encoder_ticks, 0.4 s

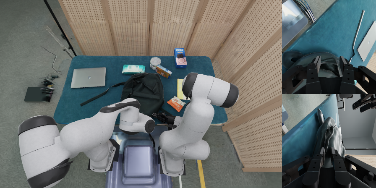R joints -11 22 -12 -168 90 100 42, 252 -124 60, 34 91 -25, 20 19 96, 13. L joints -39 -28 -28 -170 32 126 87, 217 82 154, 44 47 -76, 46 62 64, 41. Camera -128 -40 1134, 46 3 -89, 5 -100 -1
1918,2297,1909,132,3069,3184,2523,13,1602,1733,1734,110,2411,3486,3038,41

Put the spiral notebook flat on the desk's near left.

1935,2235,1895,113,3036,3210,2655,0,1602,1733,1734,110,2411,3486,3038,41
